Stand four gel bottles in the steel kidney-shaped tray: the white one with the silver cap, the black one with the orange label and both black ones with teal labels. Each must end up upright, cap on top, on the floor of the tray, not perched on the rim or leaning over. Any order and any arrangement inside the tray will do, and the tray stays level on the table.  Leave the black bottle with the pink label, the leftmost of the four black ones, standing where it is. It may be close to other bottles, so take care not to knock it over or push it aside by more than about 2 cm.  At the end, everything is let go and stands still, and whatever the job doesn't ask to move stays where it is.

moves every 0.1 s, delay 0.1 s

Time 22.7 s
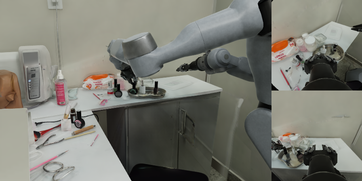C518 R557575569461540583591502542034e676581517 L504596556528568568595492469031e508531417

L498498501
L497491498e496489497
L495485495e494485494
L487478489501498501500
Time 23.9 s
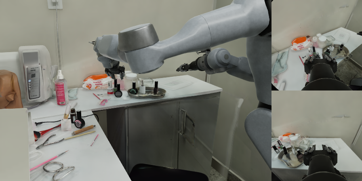C518 R557575569461540583591502542034e676581517 L482583543514561578599492488034e507524399

L497498499
L499498500
L499498500
L499498500
L499498500
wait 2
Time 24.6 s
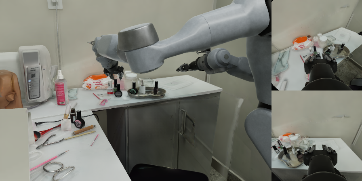C518 R557575569461540583591502542034e676581517 L481583542513560579599492489034e507524399

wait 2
L501508506
L502516512
L504524516
L503527516
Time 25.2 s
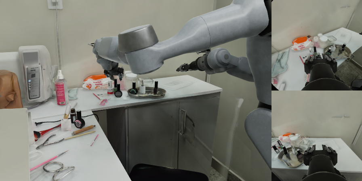C518 R557575569461540583591502542034e676581517 L481587547513560579599493489034e507526402

L502523513
L502519510
L500511506
L501507503
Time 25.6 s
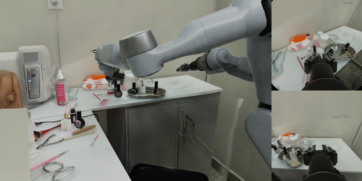C518 R557575569461540583591502542034e676581517 L482594551514560579599492489034e507529407

L500504501500500500472
L501503501500500500472
L501502500500500500481e498494501
L502502500500500500490e498493501
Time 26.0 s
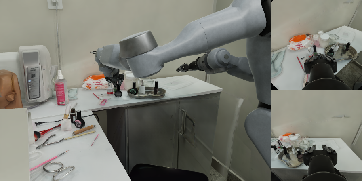C518 R557575569461540583591502542034e676581517 L482594552513559579599492489017e507529408

L501500499499500501490
L502498499499500500490
L506490497
L509483496
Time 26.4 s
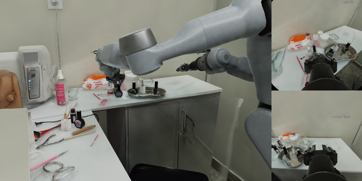C518 R557575569461540583591502542034e676581517 L482594550513561578599492490017e507527407

L513481497
L516485497
L511492498
L505497500
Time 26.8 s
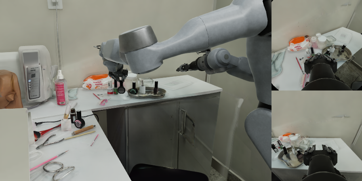C518 R557575569461540583591502542034e676581517 L487588549513560579599492489017e507526404

hold
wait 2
L508496499500501500490
L515492497
L528486496500503500490
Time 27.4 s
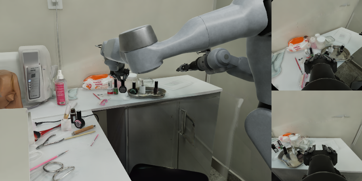C518 R557575569461540583591502542034e676581517 L489586549513560579599492489017e507525402

L538483496500504500490
L546484500501504500490
L550487503501505500490e498493497
L549497507500505499490e498495504
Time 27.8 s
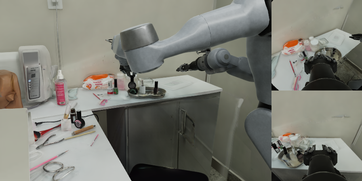C518 R557575569461540583591502542034e676581517 L505581549517560578598492484017e507524400

L544503509500504500490
L537514510500504500490
L530522509500503500490
L517527506
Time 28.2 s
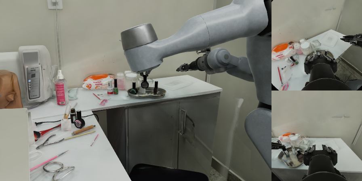C518 R557575569461540583591502542034e676581517 L519585553520560578598493480017e506525403

L511526504499501499490e499500510
L505521502e498496508
L501516501
L501510501
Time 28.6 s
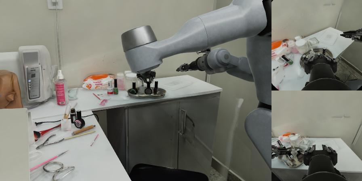C518 R557575569461540583591502542034e676581517 L522593554521560577597492479017e507526406

L501507500
L500504500
L500503500
L501502500
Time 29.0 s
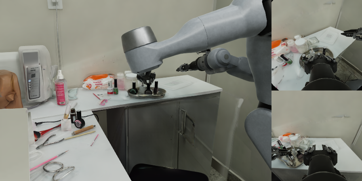C518 R557575569461540583591502542034e676581517 L522594555521560577598492479017e507526406

L501502499
L501503499
L501502499
L501502499
L501502499
L501502499
L501502499500501500519
L501502499500501500519
L500501500500500500515
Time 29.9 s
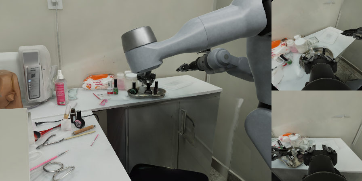C518 R557575569461540583591502542034e676581517 L522595554522561576597492479031e507526406

L499496502
L499489498e497489497
L498483493e496484492
L494473484
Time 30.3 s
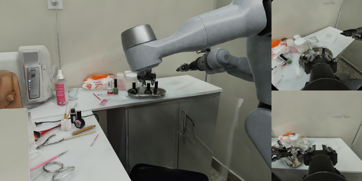C518 R557575569461540583591502542034e676581517 L522592553522560577597492479034e506524404

L494468477
L493469475
L494473476
L496483481
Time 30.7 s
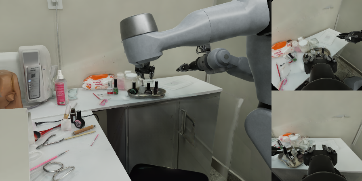C518 R557575569461540583591502542034e676581517 L519581543522560577597492479034e506517395

L497488487
L499494494e500490494
L499497498e499492498
hold
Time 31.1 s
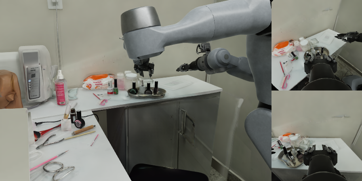C518 R557575569461540583591502542034e676581517 L519578540522560577597492479034e506514391

hold
hold
hold
hold
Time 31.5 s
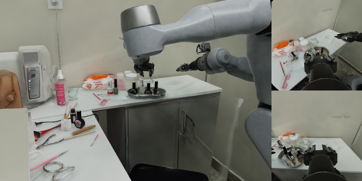C518 R557575569461540583591502542034e676581517 L519578540522560577597492479034e506514391

hold
hold
hold
hold
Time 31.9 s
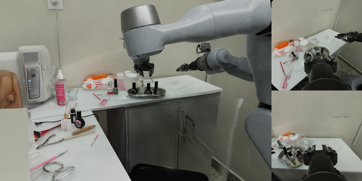C518 R557575569461540583591502542034e676581517 L519578540522560577597492479034e506514391

hold
hold
hold
hold
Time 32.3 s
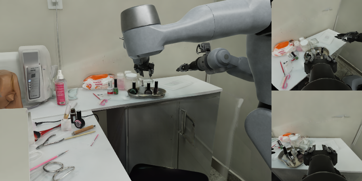C518 R557575569461540583591502542034e676581517 L519578540522560577597492479034e506514391

hold
hold
hold
